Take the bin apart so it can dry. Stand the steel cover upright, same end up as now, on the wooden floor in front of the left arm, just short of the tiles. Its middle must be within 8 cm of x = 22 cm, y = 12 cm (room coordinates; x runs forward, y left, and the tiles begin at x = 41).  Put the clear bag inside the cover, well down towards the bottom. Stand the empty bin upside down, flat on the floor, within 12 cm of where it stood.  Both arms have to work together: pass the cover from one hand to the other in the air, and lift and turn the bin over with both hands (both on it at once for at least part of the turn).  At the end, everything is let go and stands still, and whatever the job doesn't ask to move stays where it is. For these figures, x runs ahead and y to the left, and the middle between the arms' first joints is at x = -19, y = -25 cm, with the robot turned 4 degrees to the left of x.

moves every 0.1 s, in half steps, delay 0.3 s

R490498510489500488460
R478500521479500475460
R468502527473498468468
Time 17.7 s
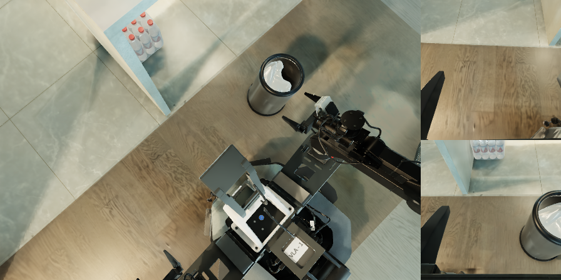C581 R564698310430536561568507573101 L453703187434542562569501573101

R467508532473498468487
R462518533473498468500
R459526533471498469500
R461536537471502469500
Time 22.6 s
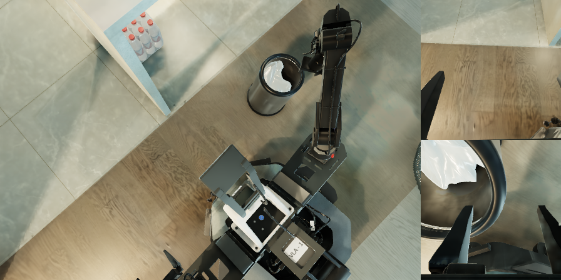C581 R601765363500600501597501477056 L453703187434542562569501573101

R500538494
R499532493
R500526497
R500522497
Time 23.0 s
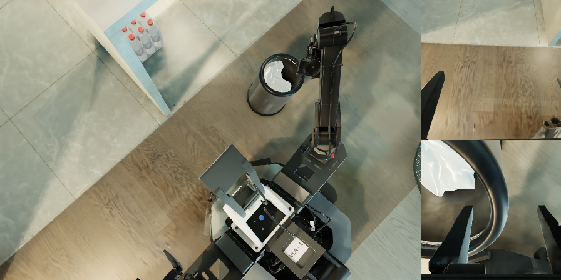C581 R601772363500600501597501477056 L453703187434542562569501573101

R500518497
R499516499
R499516499
R500516497
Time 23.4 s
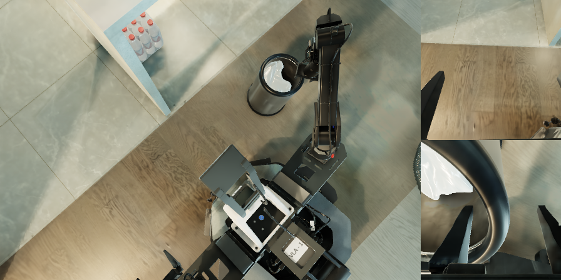C581 R601776362500600500597500476056 L453703187434542562569501573101

R500512500
R500506500500500500460
R499502501500500500460
R499500501500500500460
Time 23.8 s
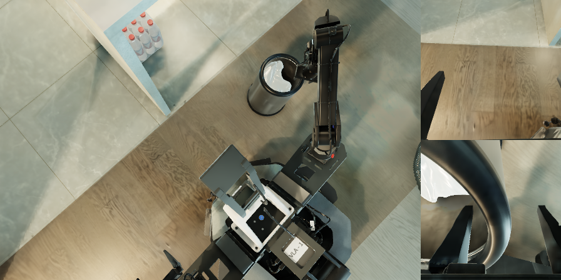C581 R601779362500600500597500476056 L453703187434542562569501573101

R503500500500500497477
R500500500500500500481
R500500500500500500481
R500500500500500500482
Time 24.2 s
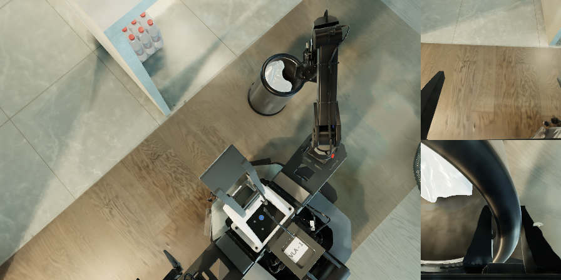C581 R601779362501600500597499477019 L453703187434542562569501573101

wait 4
R500470500
R500440500
R500418506
R500412511
R498428507
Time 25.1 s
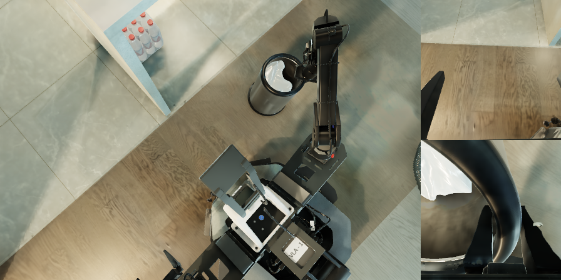C581 R601776361501600498597499477019 L453703187434542562569501573101

R498428507
R500422508
R500420508
R498418510
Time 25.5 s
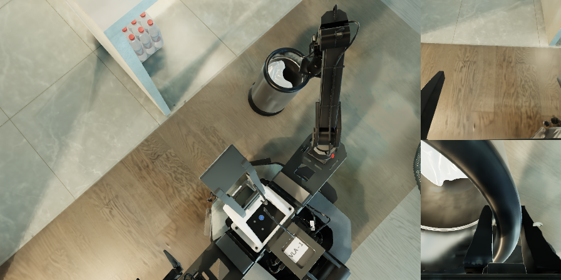C581 R601762360501600498597498476019 L453703187434542562569501573101

R498416510
R498418510
R500418511
R498416510
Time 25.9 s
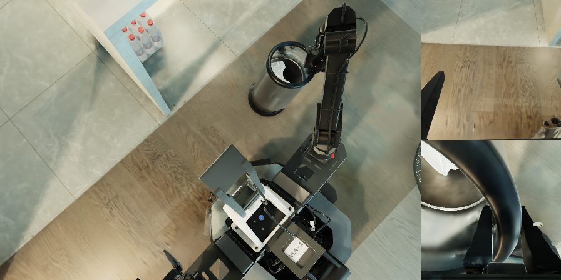C581 R601748360501600497597499476019 L453703187434542562569501573101

R498418510
R498416510
R498414510
R497418508
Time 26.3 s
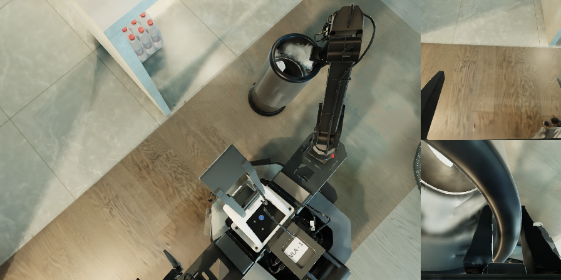C581 R601734361501600497597499476019 L453703187434542562569501573101

R497418508506500500490
R498416507
R498416507
R498416507506498500490
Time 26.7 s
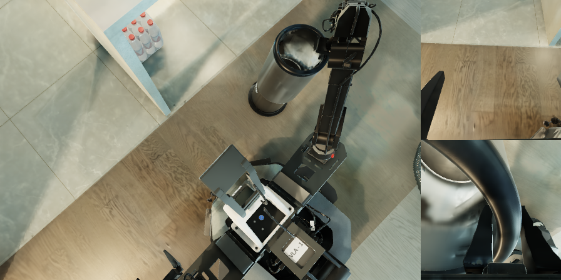C581 R601720361500600497597499476019 L453703187434542562569501573101

R496414504506498500490
R496418504
R479426490507494499490
R464436474506490500490
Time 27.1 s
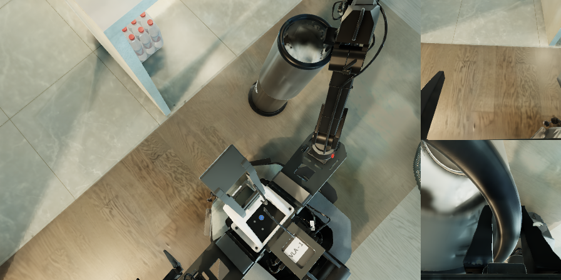C581 R601705361500600497597499476019 L453703187434542562569501573101

R467456474503492500490
R461476471503490500490
R450488462503486500490
R440490452501486501490 L488476511490500490460
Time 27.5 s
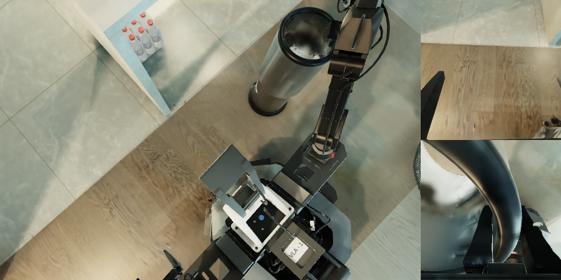C581 R597695357500600498598500479019 L453703187434542562569501573101

R442492453503486500490 L477452522482500481460
R460494466503490500490 L474450525485500481468
R456494462503488500490 L470458526484500483487
R447494456503488500490 L465460530481500480500
